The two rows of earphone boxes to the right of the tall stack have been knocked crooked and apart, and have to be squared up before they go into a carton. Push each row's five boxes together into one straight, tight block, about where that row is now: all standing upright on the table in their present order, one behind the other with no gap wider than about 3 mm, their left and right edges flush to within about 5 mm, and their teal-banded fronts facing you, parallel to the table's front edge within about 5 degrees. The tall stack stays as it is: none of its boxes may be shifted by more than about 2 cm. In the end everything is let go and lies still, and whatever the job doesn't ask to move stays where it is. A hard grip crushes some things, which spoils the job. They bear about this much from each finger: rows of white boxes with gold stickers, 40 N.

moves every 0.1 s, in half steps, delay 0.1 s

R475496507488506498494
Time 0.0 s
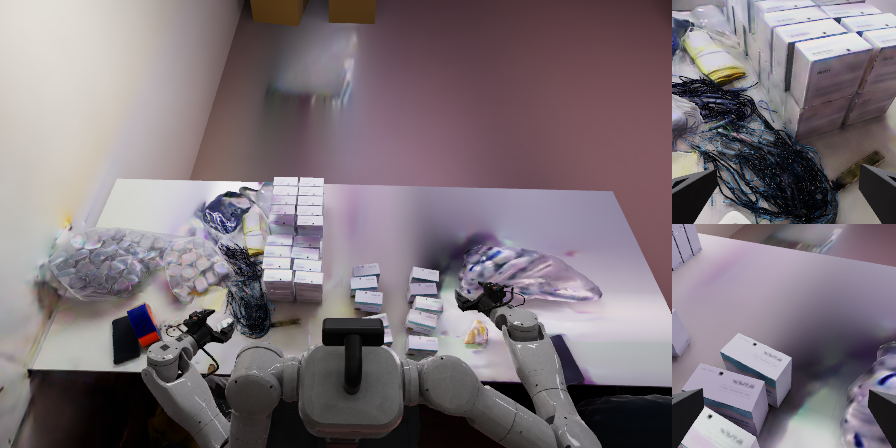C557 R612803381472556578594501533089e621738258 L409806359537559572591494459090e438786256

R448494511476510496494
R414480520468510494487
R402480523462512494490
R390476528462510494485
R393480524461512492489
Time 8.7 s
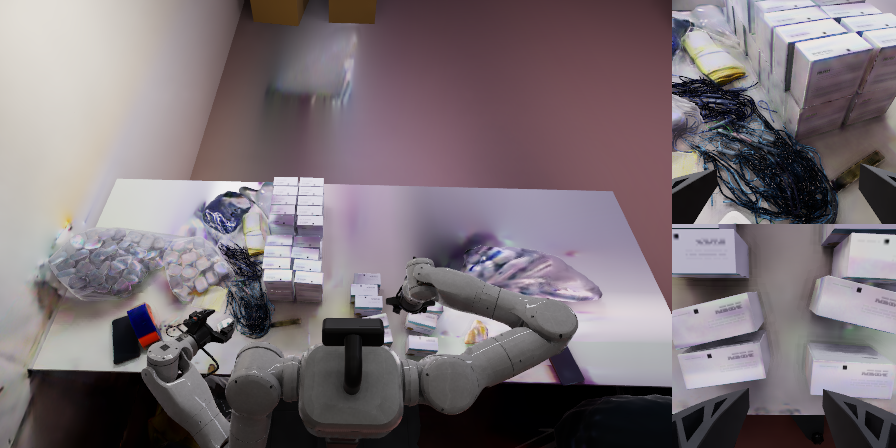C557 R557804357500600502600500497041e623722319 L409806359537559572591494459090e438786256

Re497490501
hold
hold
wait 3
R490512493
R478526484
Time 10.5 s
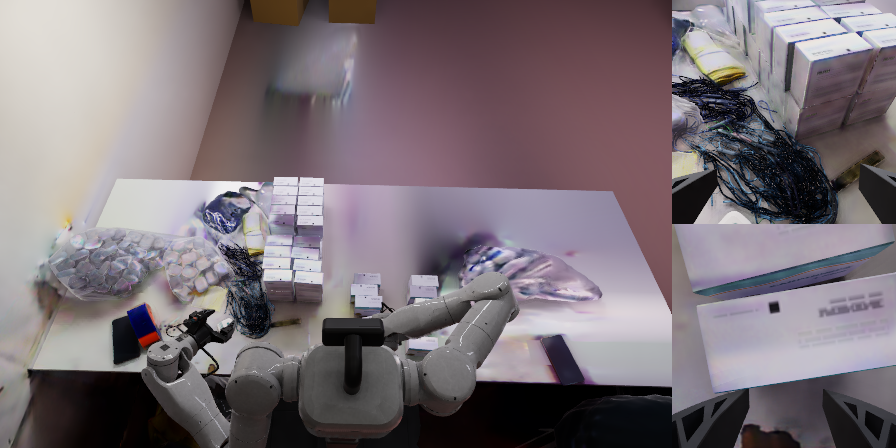C557 R535843341500599514600501496041e603739344 L409806359537559572591494459090e438786256

R504578506509500499500
R506562514507500498500
R496532539
R491512541
R482500551
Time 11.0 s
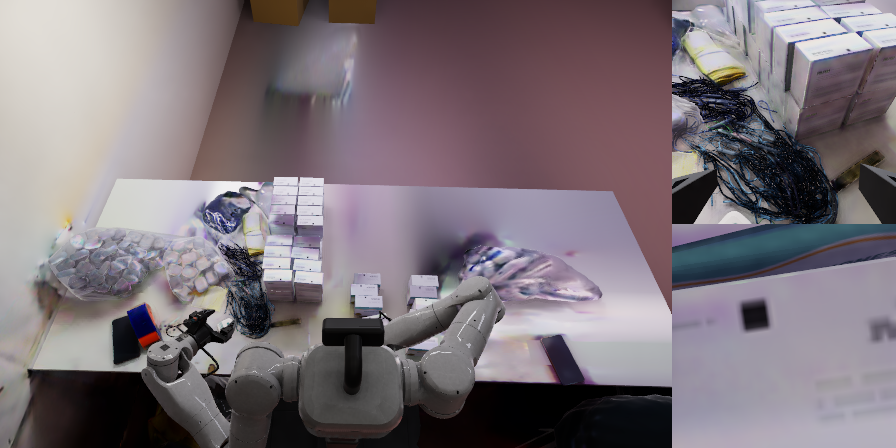C557 R534858344501598520600500496041e597748346 L409806359537559572591494459090e438786256

R481498553
R483498551
R489498547
R495498536
R498498527
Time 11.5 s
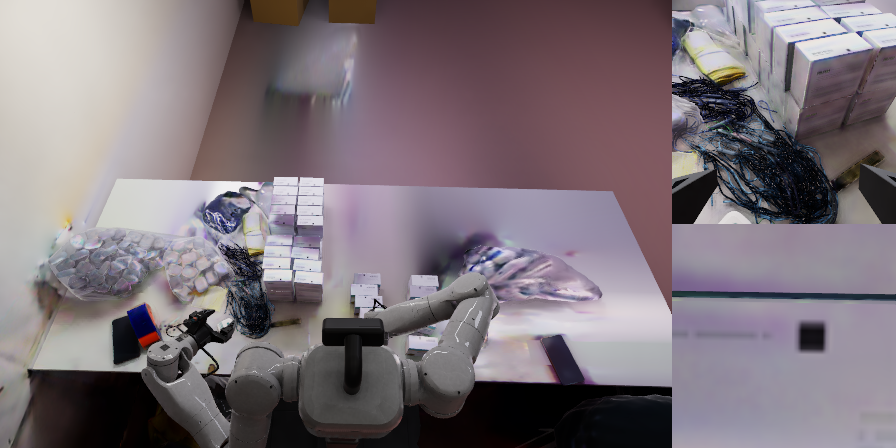C557 R531858355500598520600500497041e594747348 L409806359537559572591494459090e438786256

R498500518
R500498513
R502498488
R502496467
R537498436
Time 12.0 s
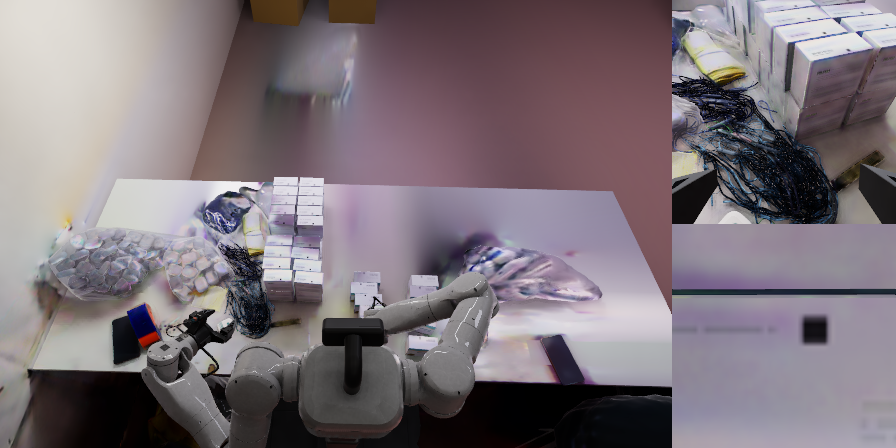C557 R531858355500598521600501496041e595747348 L409806359537559572591494459090e438786256

R570498420
R602500417
R614498426
R633500446
R639504465
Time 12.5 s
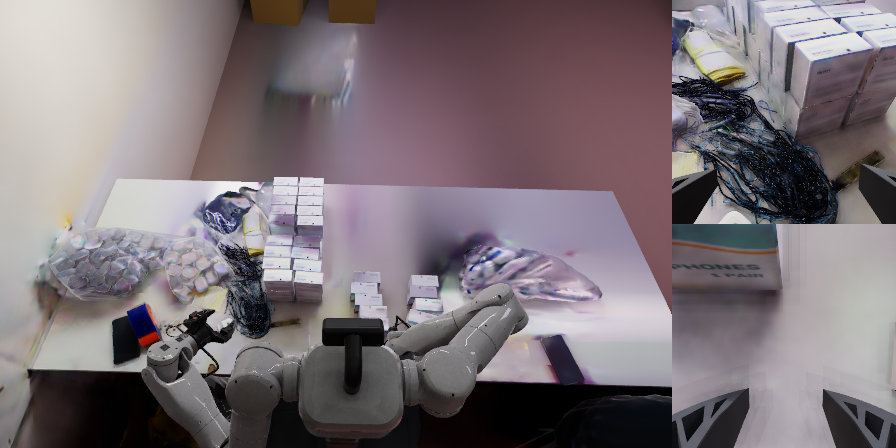C557 R551857338499598522600501498041e610742336 L409806359537559572591494459090e438786256

R635504485
R625504492
R585504517
R550504535
R526500548
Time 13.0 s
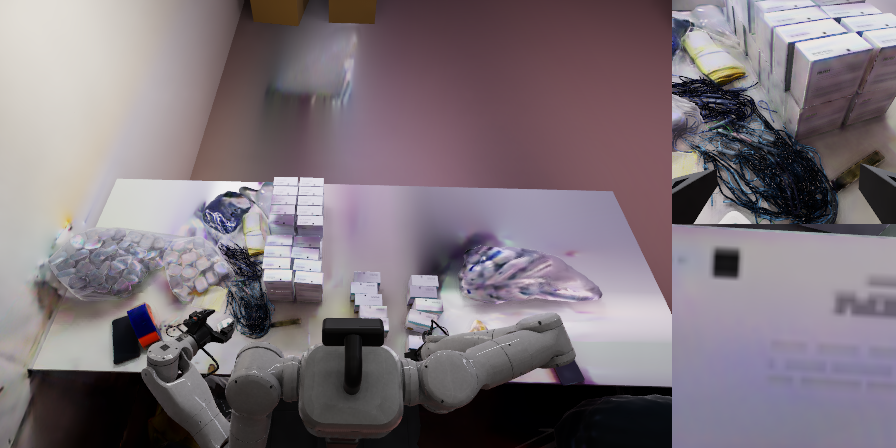C557 R578858337500598521600501497041e625732315 L409806359537559572591494459090e438786256

R523498552
R520498555
R520500557
R517500552
R512498546
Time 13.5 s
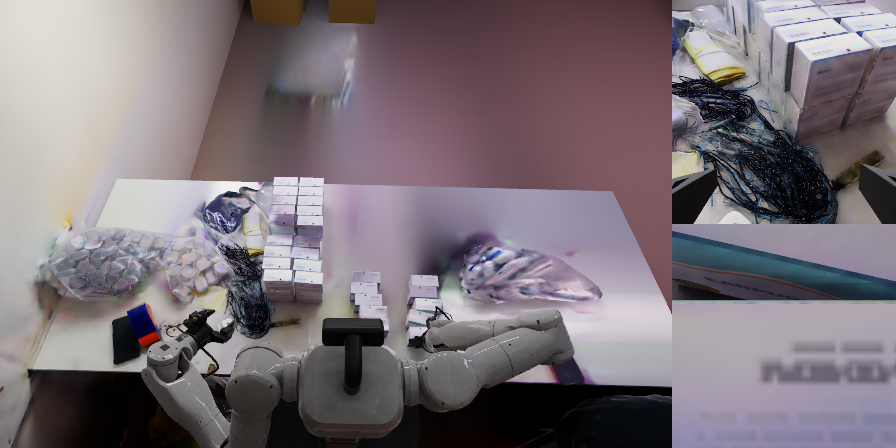C557 R582858349500598520600501496041e624730317 L409806359537559572591494459090e438786256

R507498536
R503498528
R501500517
R501500511
R503498505
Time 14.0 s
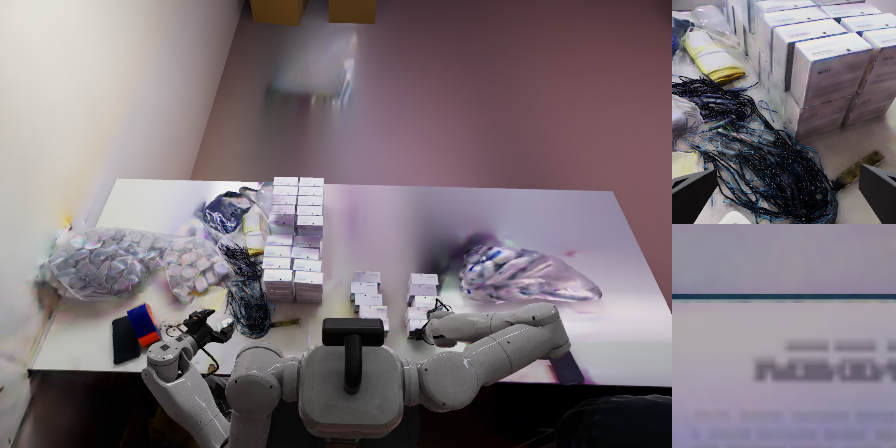C557 R584858354500598521600500496041e623730319 L409806359537559572591494459090e438786256

R503498505
R503498505
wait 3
R499486489
R498472474
R494438473494488500509
R490410478487478500509
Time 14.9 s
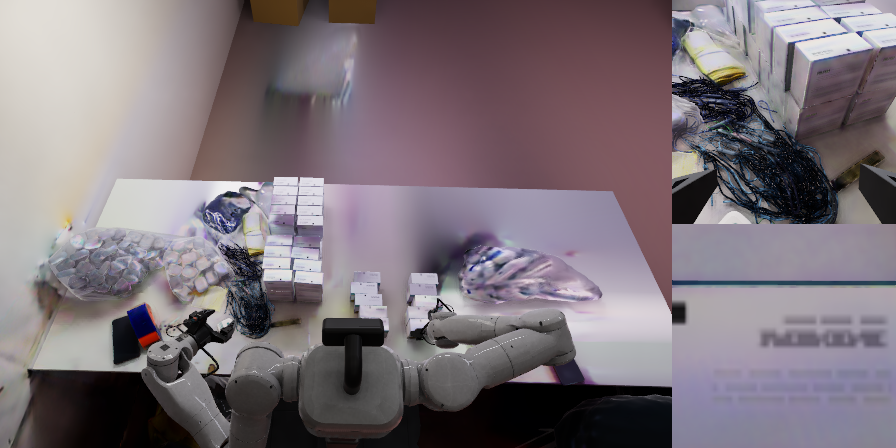C557 R584853353501598520600500499042e625729314 L409806359537559572591494459090e438786256

R485388500489474501512
R482382505489472501508
R476400522495464503509
R472420533499458502506
R473434538501450498508
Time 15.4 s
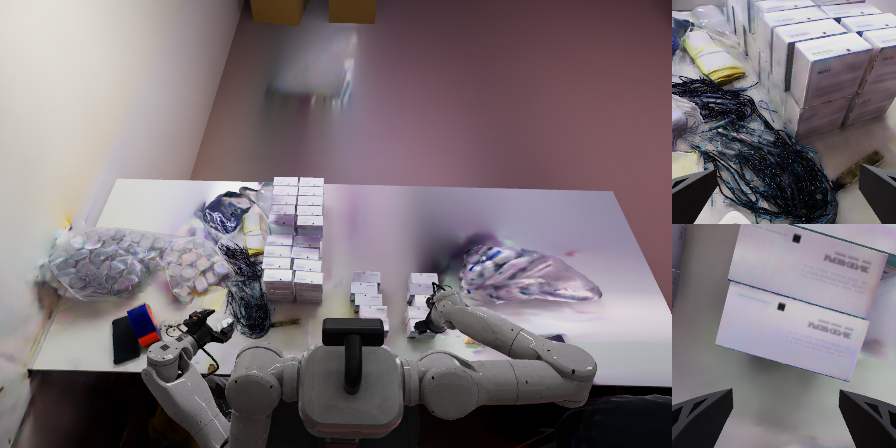C557 R581828353497599510596500528059e629728295 L409806359537559572591494459090e438786256

R469440545503444499506
R470444547503442497508
R474446548503444497506
R475448545501444496508
R475448545501444496506e456400566
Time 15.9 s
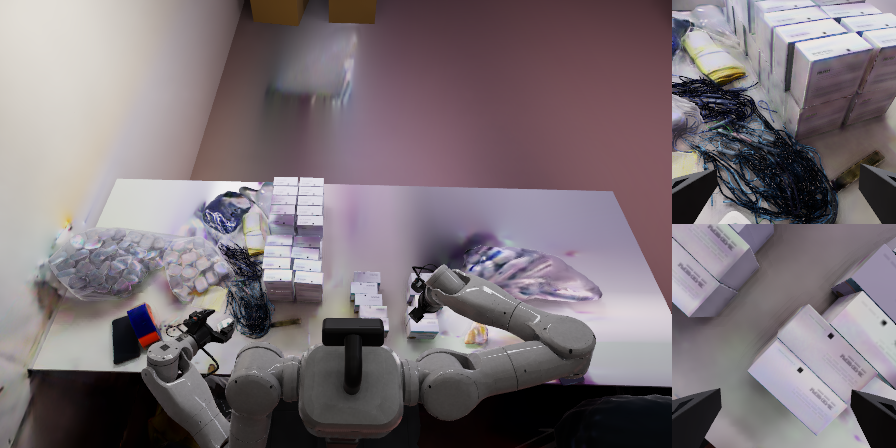C557 R573813365492599510571499571072e626715307 L409806359537559572591494459090e438786256

R474446548502444494508e442388563
R481448544501444492506
R478448548502444494508
R476448549504444495506
R478454541503452497506
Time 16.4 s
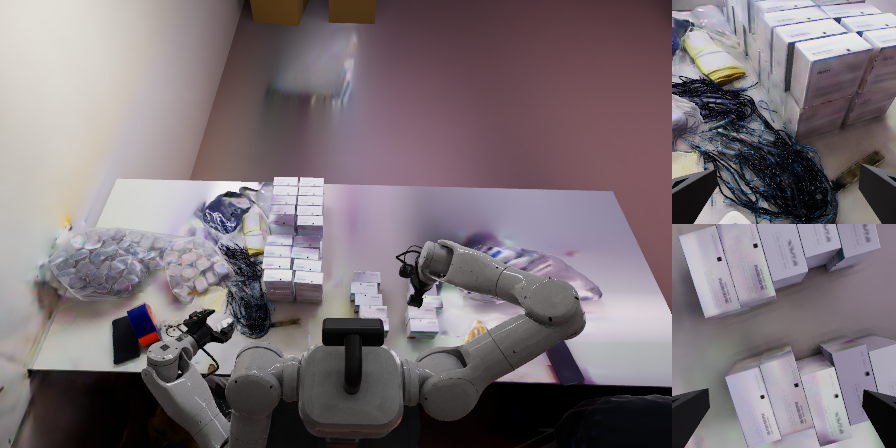C557 R565799377489599507526496597085e614694320 L409806359537559572591494459090e438786256

R483464532501462496500
R492482518501480498500
R498496506
R501502496
R501504496
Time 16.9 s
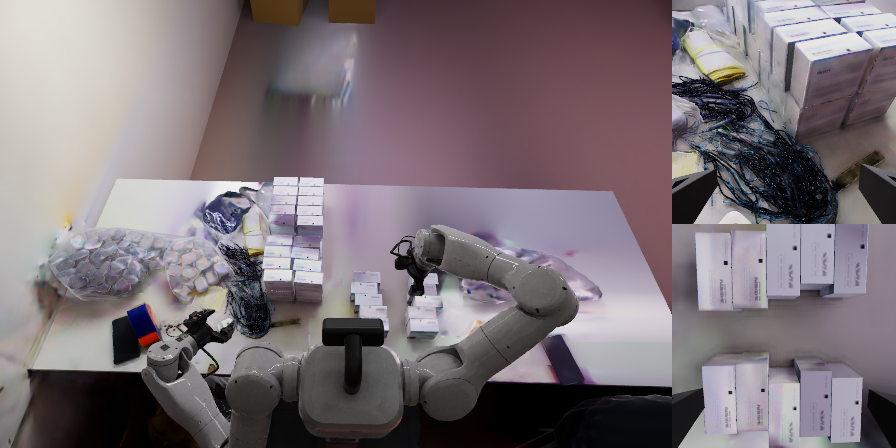C557 R562793383489599506504494600089e607689324 L409806359537559572591494459090e438786256

R501504496
R501504496
R501502496
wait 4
R494520494499500497500
R489540488497500495500
R478578476494500492500
R470604469494500492500
R469620460492498491500
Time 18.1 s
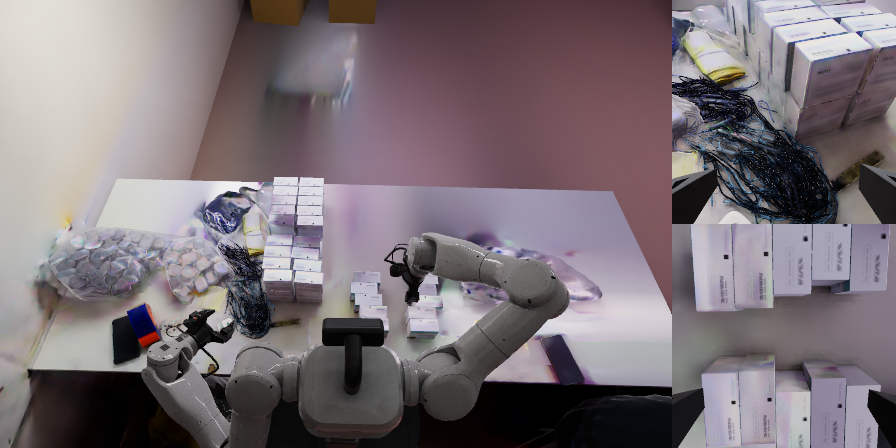C557 R559804380493600504504496600089e605692330 L409806359537559572591494459090e438786256

R468624462493498489500
R477610474494500492500
R485592482496500494500
R494582494
R495580496
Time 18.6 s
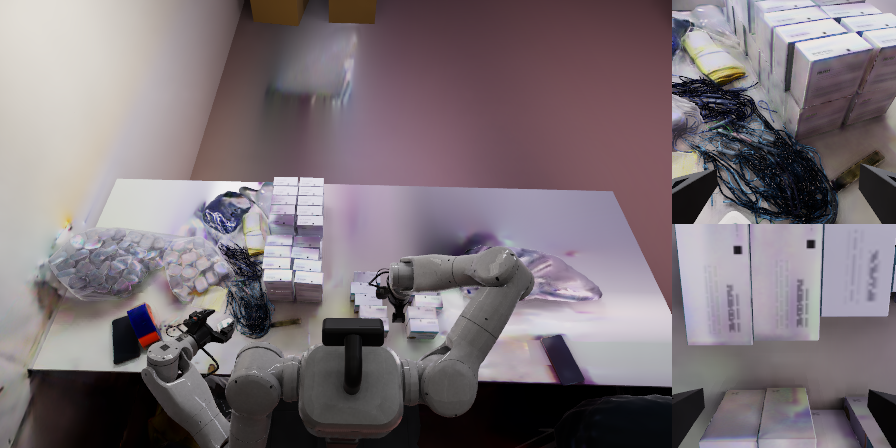C557 R554832373500600500504500600089e597707346 L409806359537559572591494459090e438786256

R491576501
R487572502
R463542503e481544519
R447512502e478528516
R437498507
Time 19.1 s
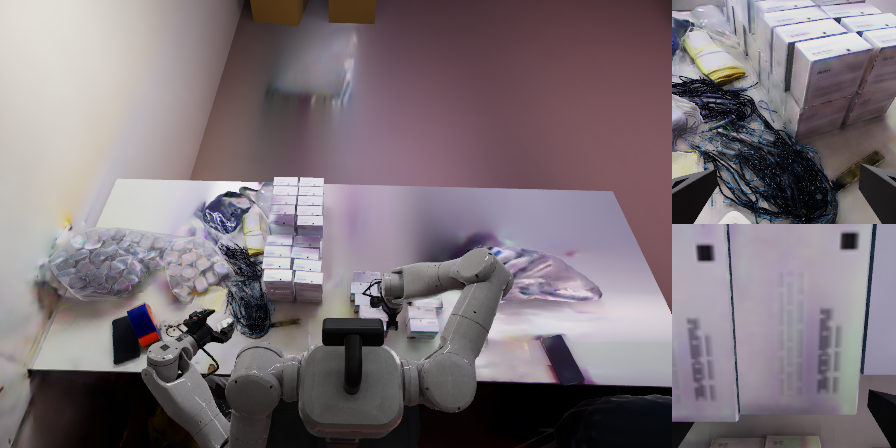C557 R550847373501600499504501600089e592720352 L409806359537559572591494459090e438786256

R442498504
R459500504
R473500504
R491500503
R495498503
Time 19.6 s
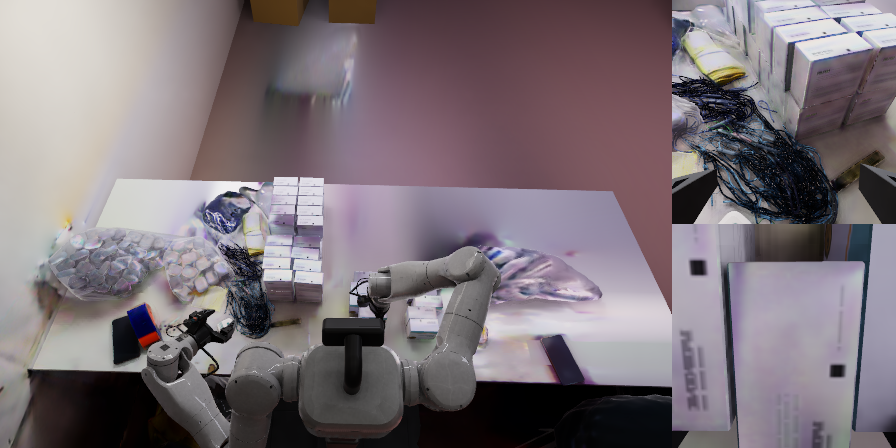C557 R540847373501600500504500600089e587723355 L409806359537559572591494459090e438786256

R520498502
R544498501
R561500501
R561500501
R545500536
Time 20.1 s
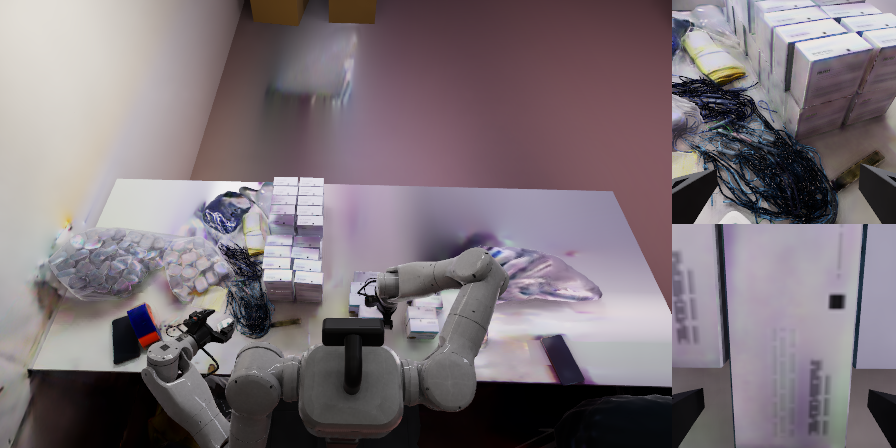C557 R548847373500600500503500600089e591721353 L409806359537559572591494459090e438786256

R533500567
R513498571
R497498549
R469500524
R450498511
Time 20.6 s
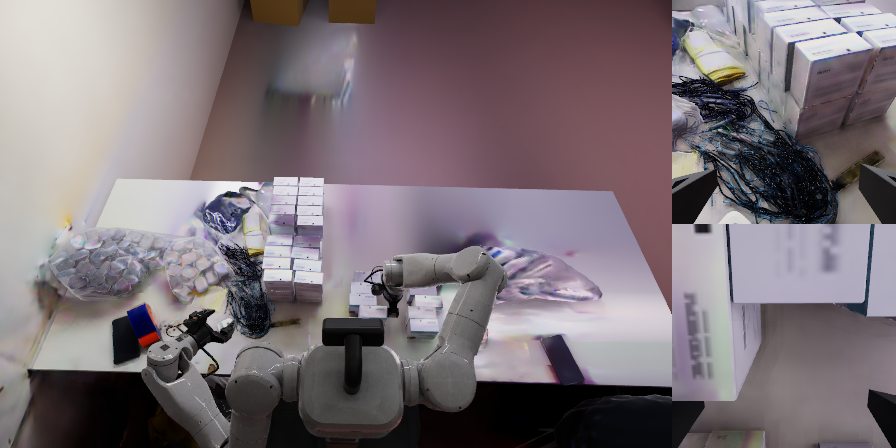C557 R552847385501600500504500600089e589720354 L409806359537559572591494459090e438786256

R442500504
R442500504
R457500503
R472498503
R486498504
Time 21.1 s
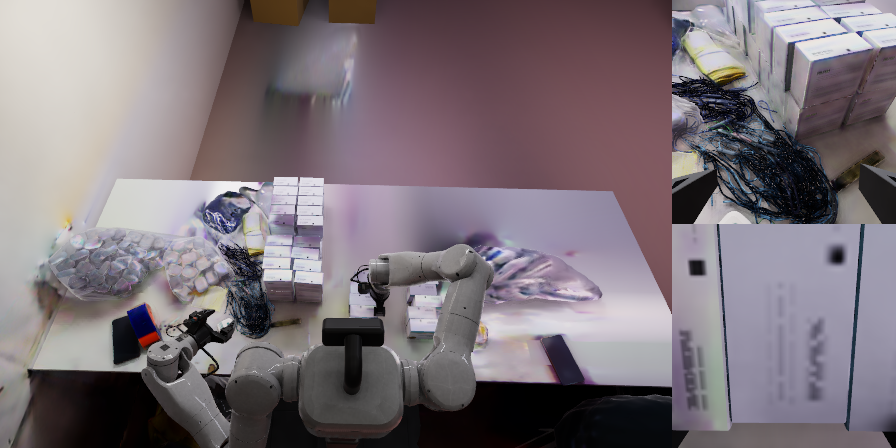C557 R541847385501600500504500600089e583723357 L409806359537559572591494459090e438786256

R493498502
R522500503
R549500503
R553500536
R537500567
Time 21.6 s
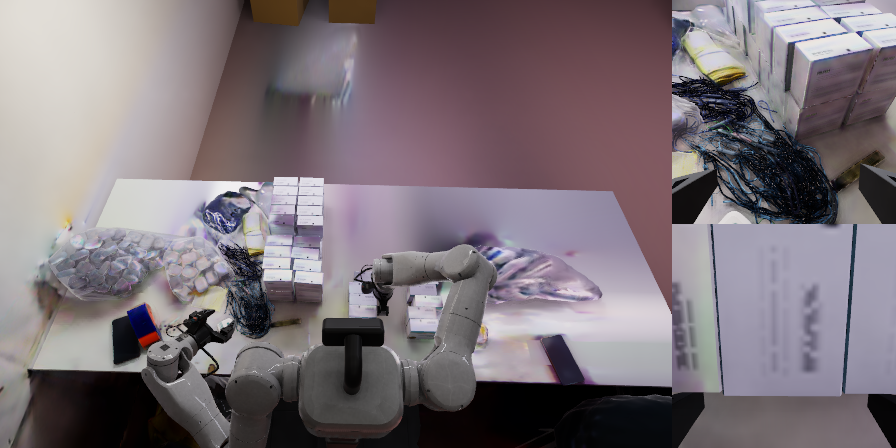C557 R545847387500600499503501600089e584722357 L409806359537559572591494459090e438786256

R511498569
R495500547
R467500523
R450498513
R457500503
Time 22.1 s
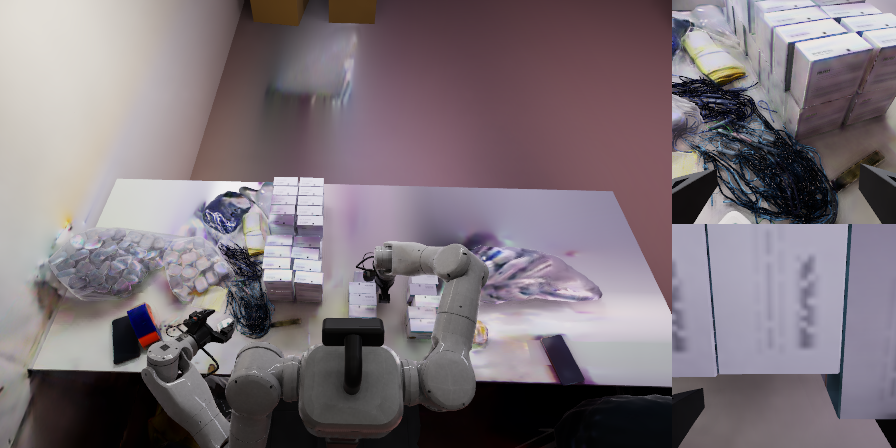C557 R545847398501600500504500600089e579724358 L409806359537559572591494459090e438786256

R474500502
R491500501
R493500502
hold
hold
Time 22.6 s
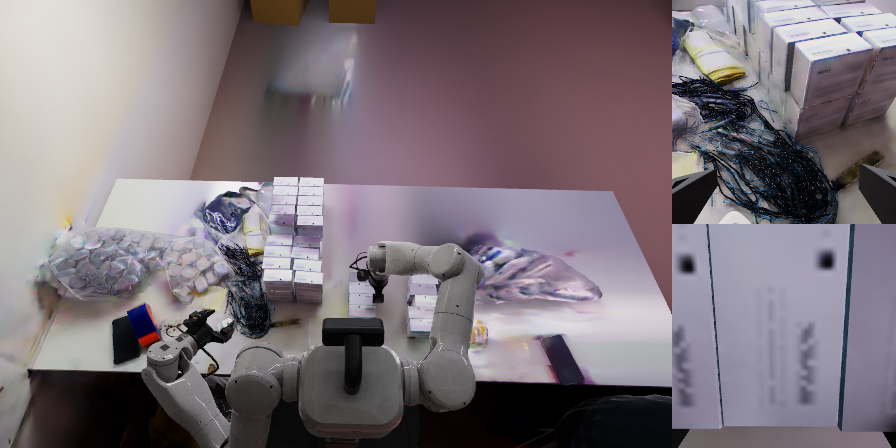C557 R541847398501600500504500600089e577724359 L409806359537559572591494459090e438786256

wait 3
R516498501
R534498498
R570500497
R592502496
R597500498
R587500497
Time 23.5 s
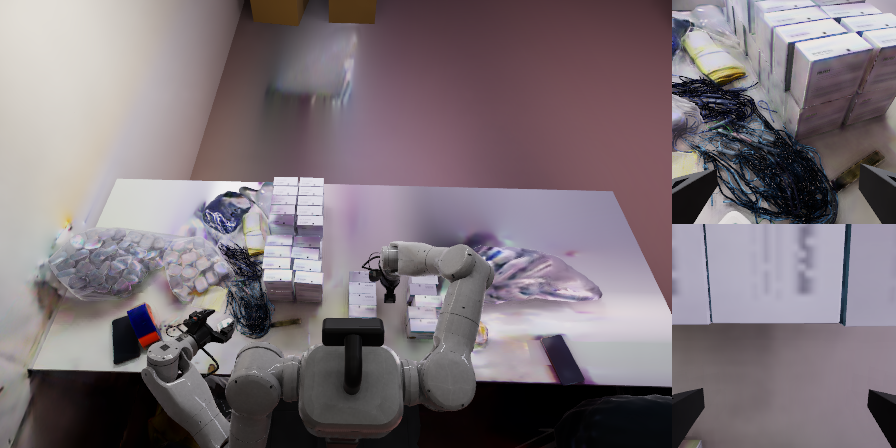C557 R554847398500600500503500600089e584723357 L409806359537559572591494459090e438786256

R575500497
R566500496
R558500496
R556500497
R542500499
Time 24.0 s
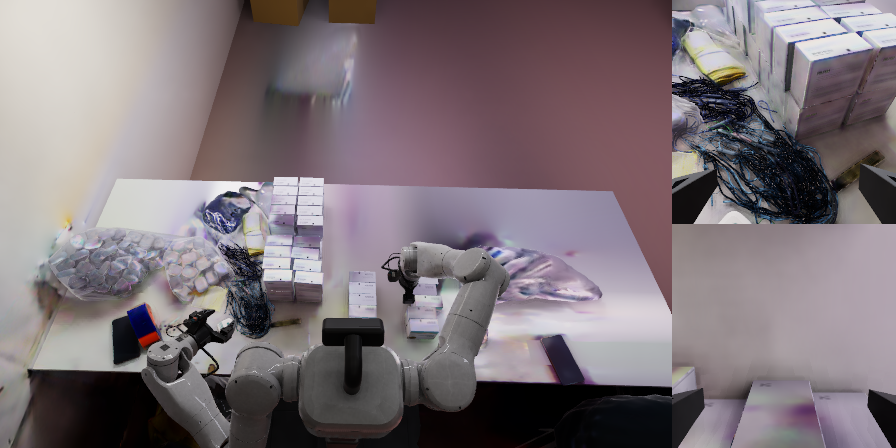C557 R570847397500600500504500600089e591721353 L409806359537559572591494459090e438786256

R530498499
R515498499
R509500499
R485500500
R466500500
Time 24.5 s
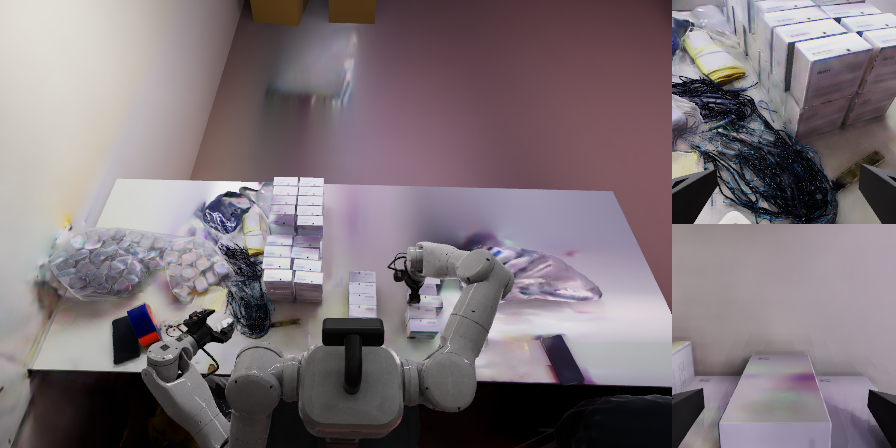C557 R574847397500600500504500600089e593721352 L409806359537559572591494459090e438786256

R450500499
R449500496
R460500462
R470502431
R490502432e536494480
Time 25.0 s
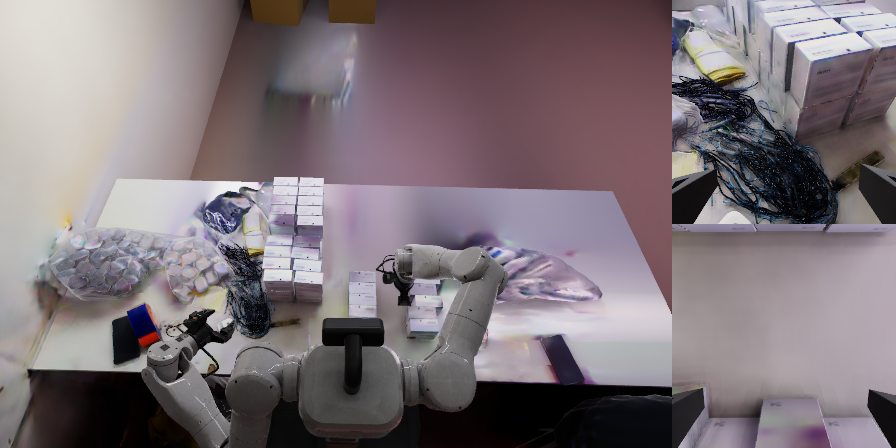C557 R563847393501600501504499600089e591720353 L409806359537559572591494459090e438786256

R507500452e534496479
R528498479
R543498491
R551500498
R549500497
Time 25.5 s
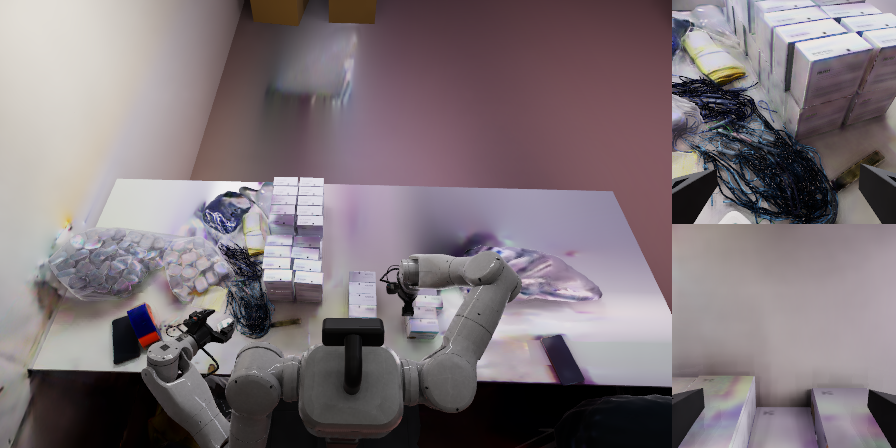C557 R567847385500600500504500600089e597719349 L409806359537559572591494459090e438786256

R539500498
R530500499
R515500499
R511500499
R487500500
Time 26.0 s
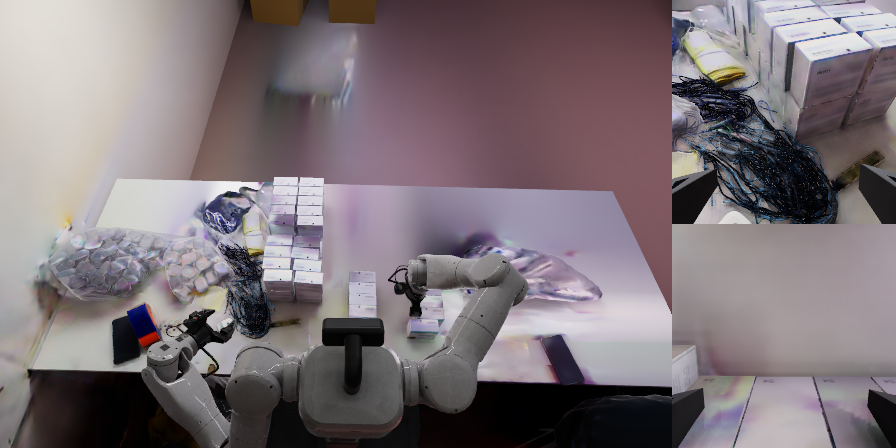C557 R573847385500600500504500600089e599718348 L409806359537559572591494459090e438786256

R468500500
R453500497
R451500495
R462500462
R470500431
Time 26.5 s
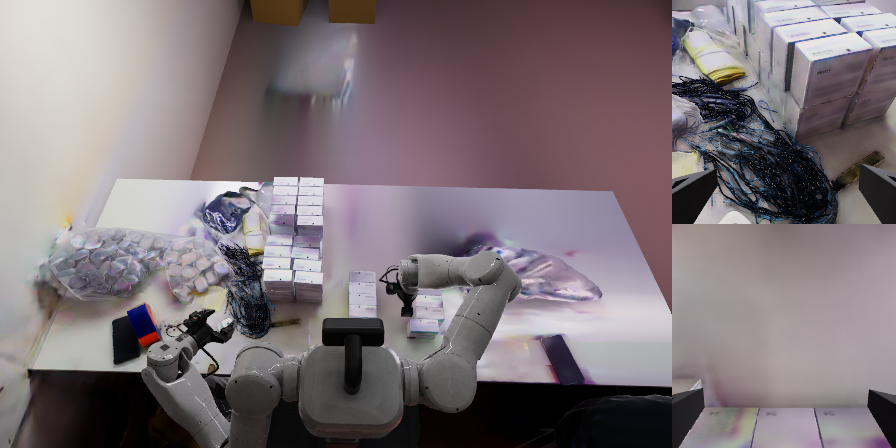C557 R565847384501600500504500600089e597719349 L409806359537559572591494459090e438786256

R490502432
R507500454
R530500478
R541500490
R547500496
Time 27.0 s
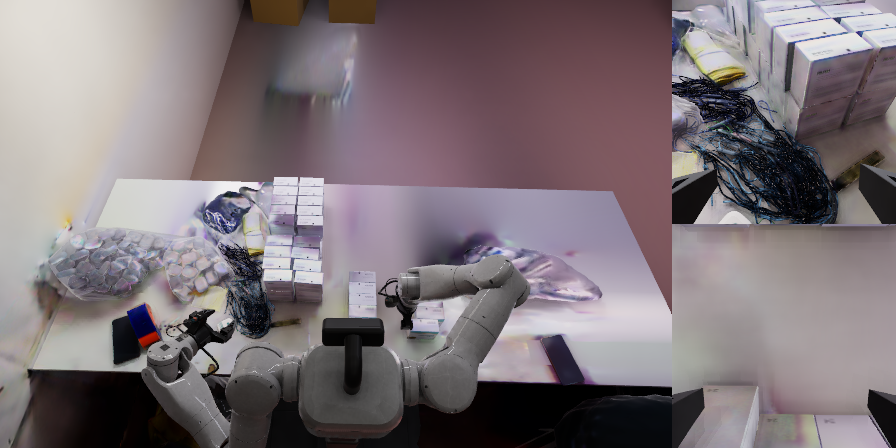C557 R565847373500600500504500600089e601718346 L409806359537559572591494459090e438786256

R547500496
R537500497
R523500499
R511500499
R506500500
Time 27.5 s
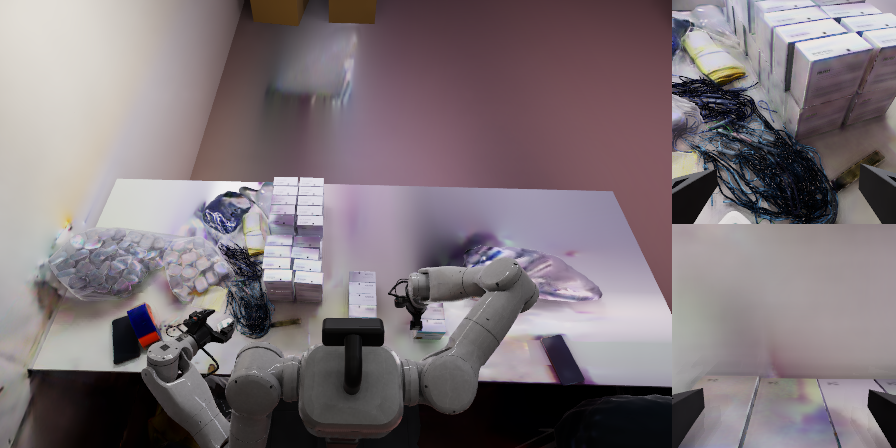C557 R572847373500600500504500600089e604717343 L409806359537559572591494459090e438786256

R504500499
R504500499
R504500499
R504500499
hold
R483488501
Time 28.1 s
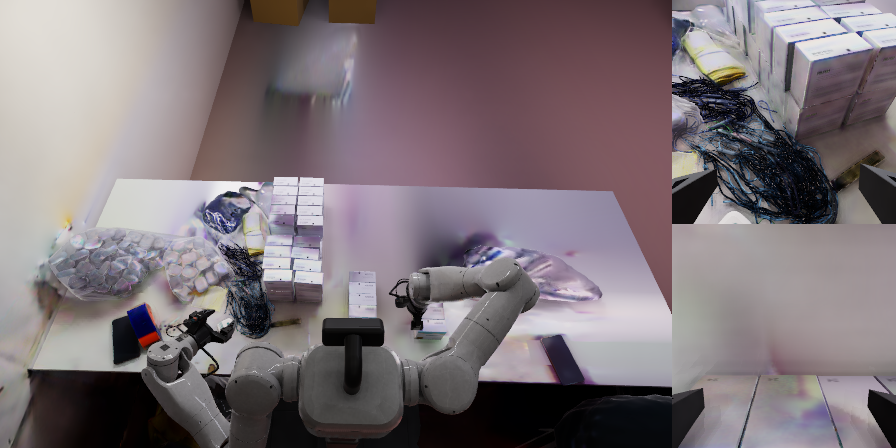C557 R573847373500600500504500600089e605716343 L409806359537559572591494459090e438786256

R466474502
R456430507503498505500
R463396511506498508500
R471372518508500507500
R476366515508500507500
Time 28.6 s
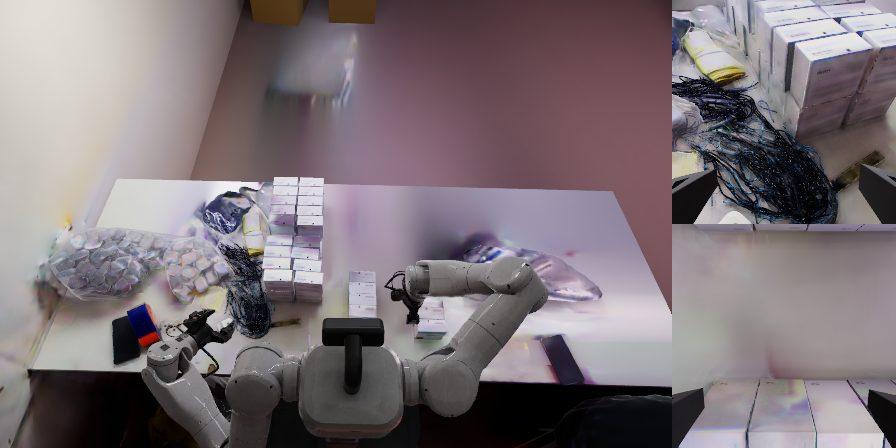C557 R566831374498600502504498600089e606708338 L409806359537559572591494459090e438786256

R476362515508500507500
R479364514508500507500
R478370516508500507500e520458437
R478374516508500507500e517468442
R481402515508500507500
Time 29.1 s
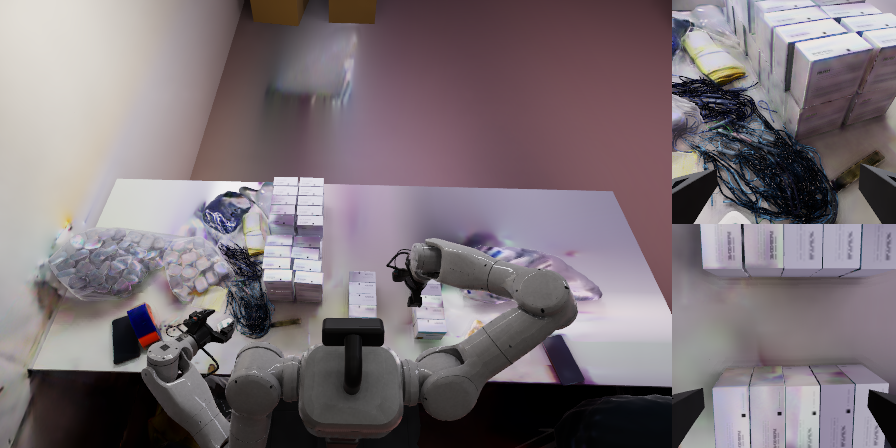C557 R561797377493599507504493600089e611693324 L409806359537559572591494459090e438786256

R487430513507500504500
R492466504
R495488503
hold
hold
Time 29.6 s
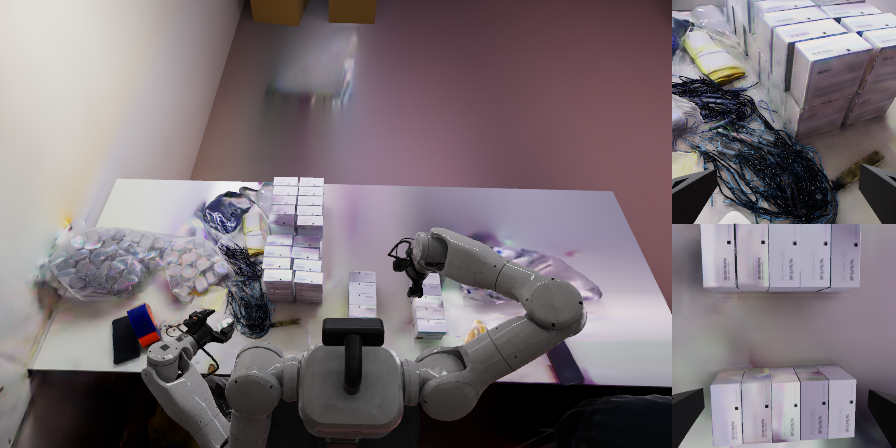C557 R559786379490599511504489599089e612690318 L409806359537559572591494459090e438786256

hold
hold
hold
hold
hold
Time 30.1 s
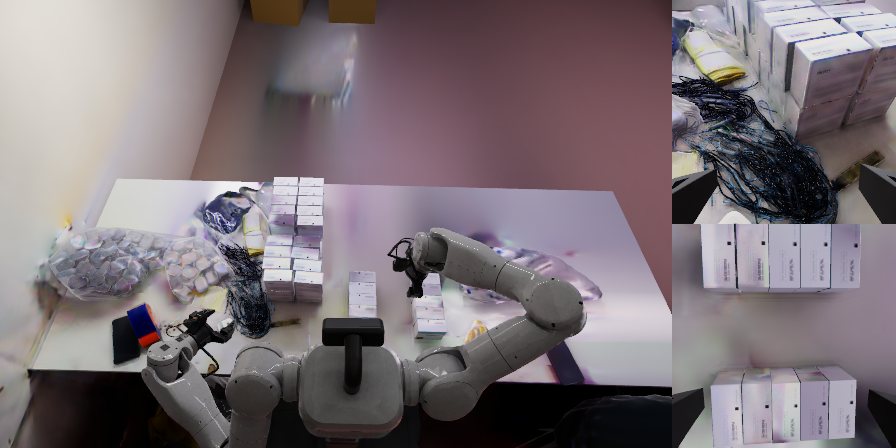C557 R559785379490599511505489599089e612690318 L409806359537559572591494459090e438786256

hold
hold
hold
hold
hold
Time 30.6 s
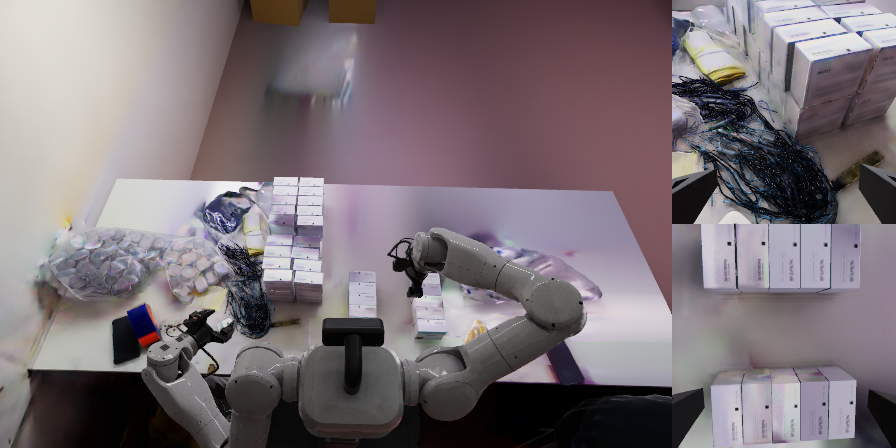C557 R559785379490599511504489599089e612690318 L409806359537559572591494459090e438786256

done
